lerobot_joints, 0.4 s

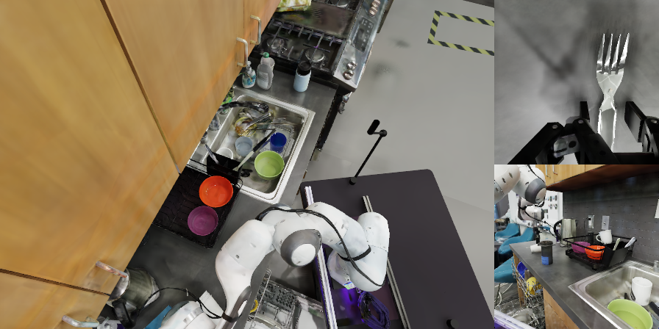R joints -22 50 51 -90 -41 119 -88, -209 659 145, -1 -1 -100, 60 -80 0, 41. Camera -182 421 1445, 45 -4 -89, -10 -99 0
{"j1.pos": -22.1, "j2.pos": 50.3, "j3.pos": 50.9, "j4.pos": -90.1, "j5.pos": -41.1, "j6.pos": 119.5, "j7.pos": -87.6, "grip.pos": 47}

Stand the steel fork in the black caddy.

{"j1.pos": -22.1, "j2.pos": 50.4, "j3.pos": 50.9, "j4.pos": -89.9, "j5.pos": -41.1, "j6.pos": 119.3, "j7.pos": -87.3, "grip.pos": 43}
